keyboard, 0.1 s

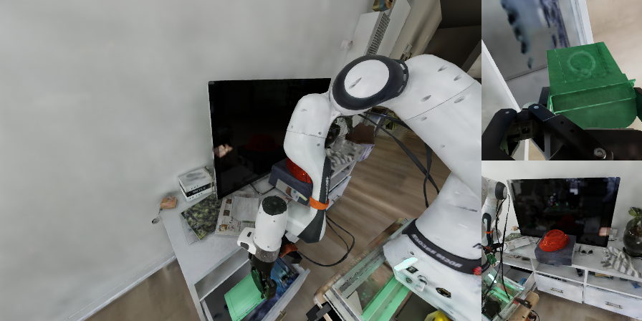R 85 656 223, -6 98 -19, 35 -16 -92, 81. Camera 1157, 2 53 85, 100 -4 0

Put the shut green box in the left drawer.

> f12 i1 q1 x40
